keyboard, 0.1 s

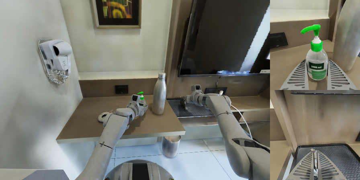R 423 486 796, 0 47 88, 100 0 0, 8. L 50 479 668, 32 40 86, 94 0 -35, 67. Base. Camera 555, 0 46 89, 100 0 0

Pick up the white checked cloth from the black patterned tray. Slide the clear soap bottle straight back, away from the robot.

R> x8 L> w4 x40
